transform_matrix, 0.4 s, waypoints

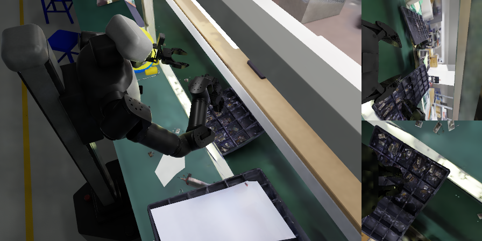R 536 7 113, 39 3 -92, 73 60 33, 16. L 485 329 226, 92 -28 -26, -29 -96 -2, 92. Camera -16 -780 1175, 23 58 -78, 93 -37 0
right matrix: -0.567 0.727 0.387 0.536 0.796 0.605 0.030 0.007 -0.213 0.325 -0.921 0.113; gripper: 0.016
left matrix: 0.241 -0.294 0.925 0.485 -0.098 -0.955 -0.278 0.329 0.966 -0.024 -0.259 0.226; gripper: 0.092

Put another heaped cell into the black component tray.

right matrix: -0.530 0.748 0.400 0.553 0.822 0.569 0.026 0.023 -0.208 0.342 -0.916 0.095; gripper: 0.004
